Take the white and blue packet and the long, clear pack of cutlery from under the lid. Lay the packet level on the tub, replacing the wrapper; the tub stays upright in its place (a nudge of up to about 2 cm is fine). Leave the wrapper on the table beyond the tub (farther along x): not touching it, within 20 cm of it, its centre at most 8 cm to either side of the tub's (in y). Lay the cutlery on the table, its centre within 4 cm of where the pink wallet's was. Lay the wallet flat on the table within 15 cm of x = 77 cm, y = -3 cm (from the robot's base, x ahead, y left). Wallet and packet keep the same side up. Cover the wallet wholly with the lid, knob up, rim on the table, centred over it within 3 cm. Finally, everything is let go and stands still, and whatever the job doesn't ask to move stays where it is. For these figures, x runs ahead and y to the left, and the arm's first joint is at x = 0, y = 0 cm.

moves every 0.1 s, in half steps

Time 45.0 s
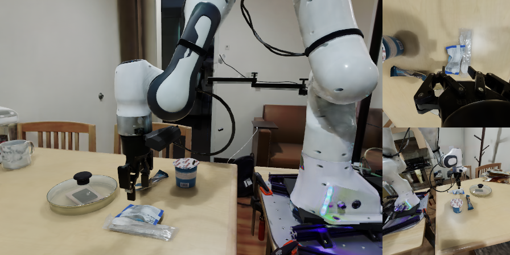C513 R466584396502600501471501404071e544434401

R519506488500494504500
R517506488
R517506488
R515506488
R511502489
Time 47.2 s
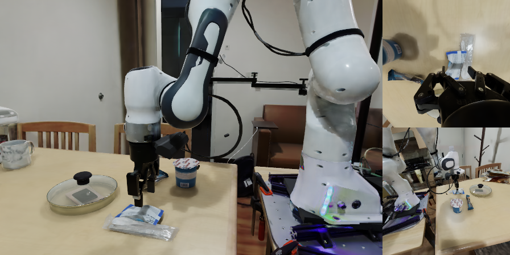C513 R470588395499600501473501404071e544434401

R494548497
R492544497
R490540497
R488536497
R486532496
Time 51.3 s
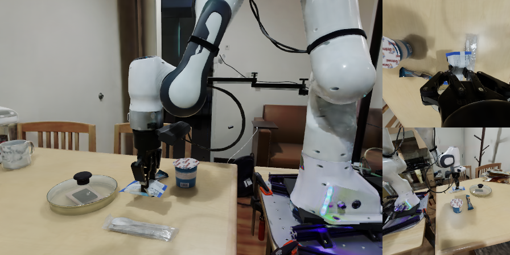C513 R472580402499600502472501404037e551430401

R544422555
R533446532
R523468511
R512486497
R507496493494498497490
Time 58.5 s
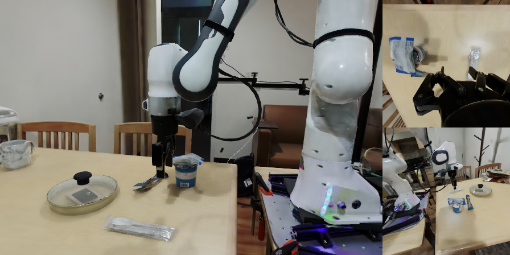C513 R482573406500600501481501402076e563425397

R455538433498496500500
R452542424498494500500
R459534435
R459538435
R461538439496498498500
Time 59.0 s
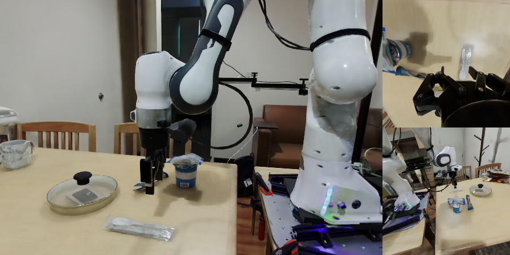C513 R476579394499600501484501401076e554428397

R460538441
R464536448
R468530460498498500500
R473528471
R478524479
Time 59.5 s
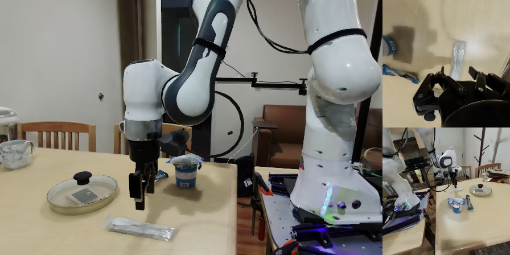C513 R472584386500600501486500401076e547432397

R482522484
R483520486
R483520486
R483520486
R483520486
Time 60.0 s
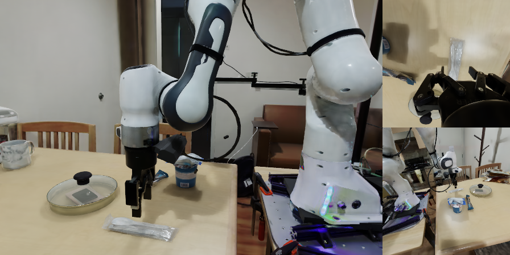C513 R470587383499600501486500401076e544434397

R485516490
R489512495
R490508499
R492506501
R492504501
R492504499
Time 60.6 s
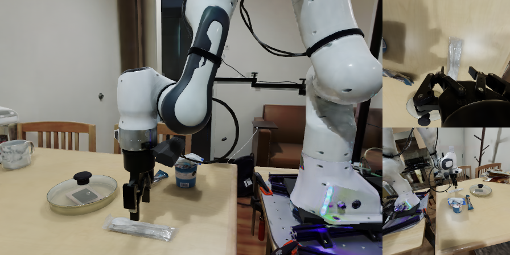C513 R470588382499600500486500401076e542435397

R494504499
R496504500
hold
hold
hold
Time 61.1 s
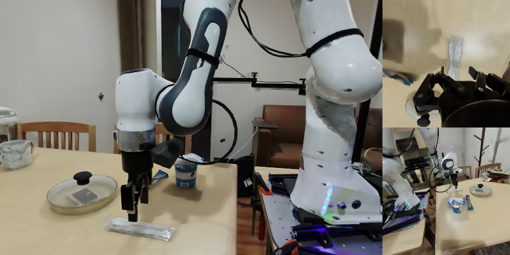C513 R469589382500600500485500401076e541436397

hold
hold
R500518502500504498500
R500532502500506498500
R498538502500506498500
R496542500
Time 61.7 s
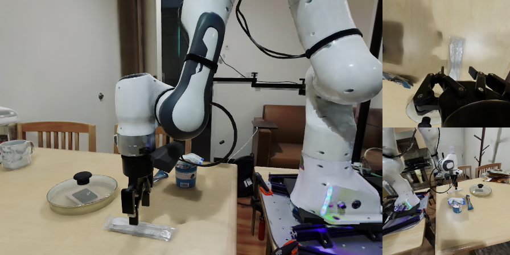C513 R469592382501600501483501401076e539437397

R494538497500504502500
R494532497
R494528497
R494524497
R494518497
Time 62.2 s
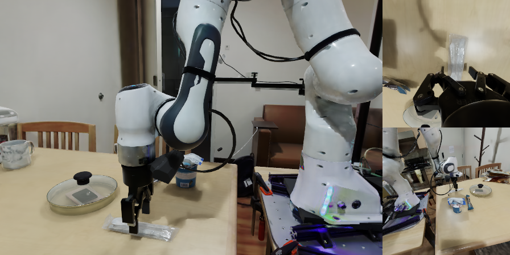C513 R469598382501600501482501402076e535440397

R496518498
R496518498
R496514498
R496510498
R496506498
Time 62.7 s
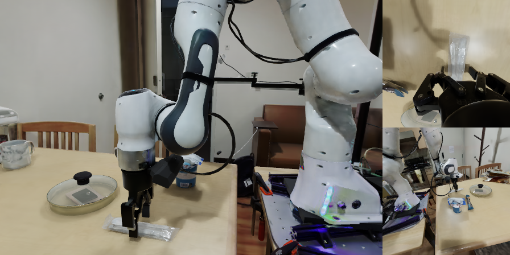C513 R469600382501600501482501402076e533442397

R496502498
hold
hold
hold
hold
hold
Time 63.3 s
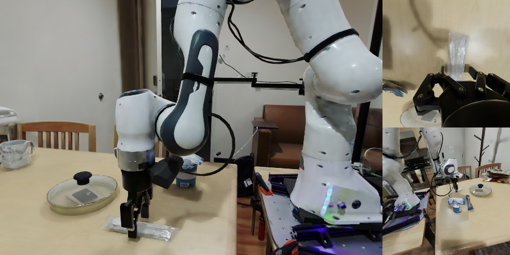C513 R468600382500600501481501402076e533442397

R502500500500502500460
R502500500500502500460
R502500500500500500460
R502500500498500500460
R502500500498500500460
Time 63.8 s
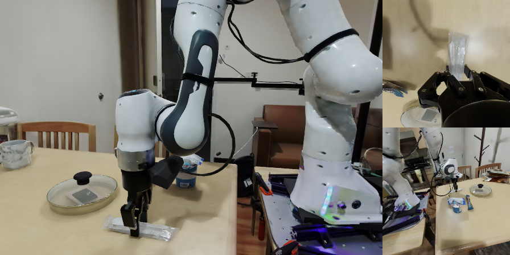C513 R468600382500600501481501402050e533442397

R502500500498500500460
R502480500498500500460
R502460500498500500460
R499440506
R500424514
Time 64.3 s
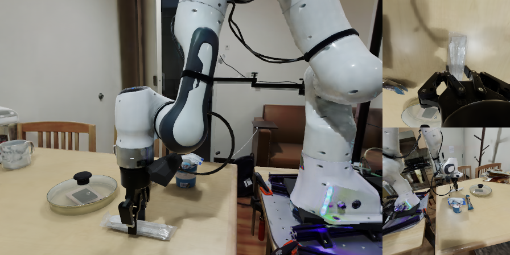C513 R466598382498600500480499402050e534441397

R503416530
R507416543503498494490
R508420551503498494490
R508424551501498492490
R512442534499498492490
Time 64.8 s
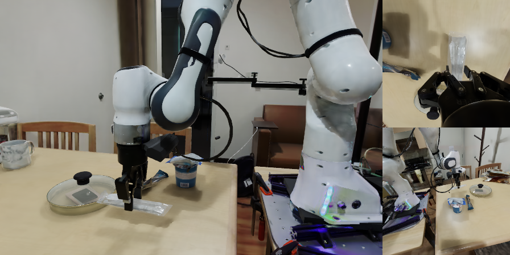C513 R463586390497600501480500402050e541436399

R516460518499498494490
R518474502499498494490
R521484496499498494490
R521486494499498494490
R521486496499498494490
